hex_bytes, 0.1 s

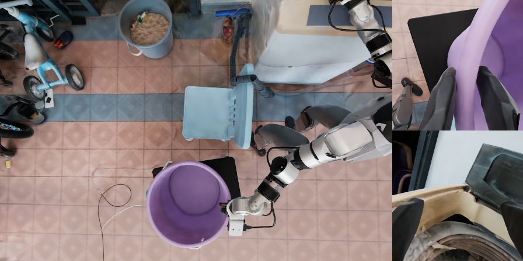R 406 797 556, -53 -16 83, 83 -31 47, 83. L 65 970 -257, -25 91 -32, -97 -24 8, 21. Camera 1704, -6 100 5, 100 6 0

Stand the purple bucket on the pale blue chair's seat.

80080080080080080000081B82D7757A97F280AFFF
